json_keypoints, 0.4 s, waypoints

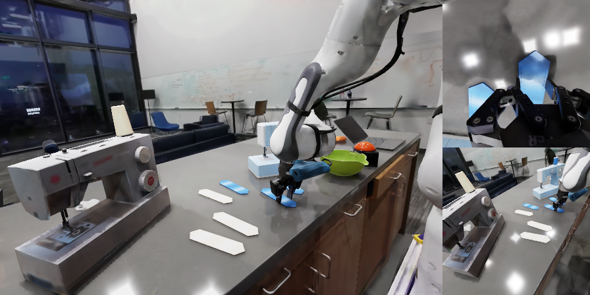R 440 -149 11, 19 -5 -98, 27 96 0, 49. Camera 31 491 414, 74 -63 -25, -66 -75 -7
{"arm": {"points": [418.0, -142.8, 129.1, 430.9, -182.0, 11.2, 449.5, -115.3, 11.4]}}

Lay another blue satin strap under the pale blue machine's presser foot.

{"arm": {"points": [415.8, -141.5, 173.6, 432.5, -160.7, 55.4, 440.4, -132.4, 55.6]}}
